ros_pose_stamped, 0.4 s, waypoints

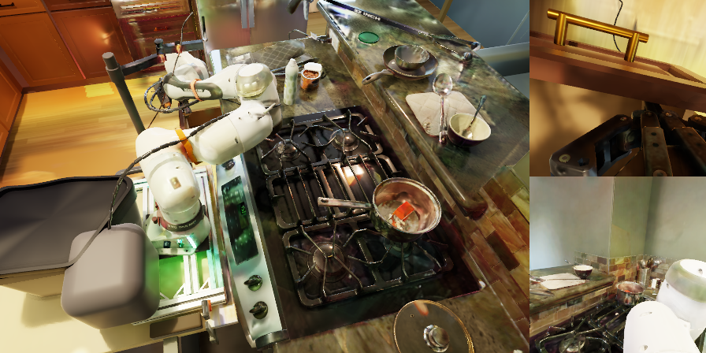R 15 578 133, -5 6 -100, -25 97 7, 0. Camera 144 -530 1105, 12 58 -80, 98 -20 0
pose: {position: {x: 0.0155, y: 0.5783, z: 0.1325}, orientation: {x: 0.127, y: -0.991, z: -0.031, w: 0.020}}
gripper: {position: 0.0005}

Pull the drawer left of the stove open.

pose: {position: {x: 0.0063, y: 0.5838, z: 0.1336}, orientation: {x: 0.130, y: -0.991, z: -0.036, w: 0.025}}
gripper: {position: 0.0002}
